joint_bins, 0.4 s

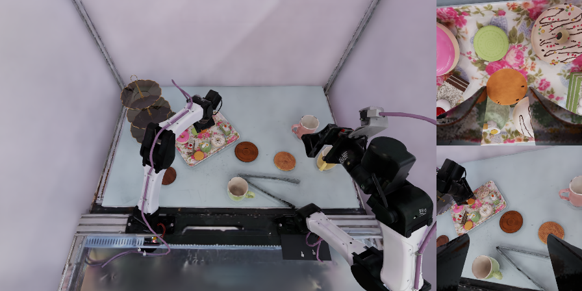R joints 25 42 93 -66 11 22, 156 -258 428, 94 20 -26, 12 -94 -31, 84. L joints -29 128 108 -56 -26 -56, 439 110 70, 42 25 -87, 50 -87 -1, 43. Camera -176 9 951, 51 2 -86, 1 -100 -2

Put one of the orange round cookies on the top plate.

128 128 128 128 128 128 255 138 110 148 100 131 144 119
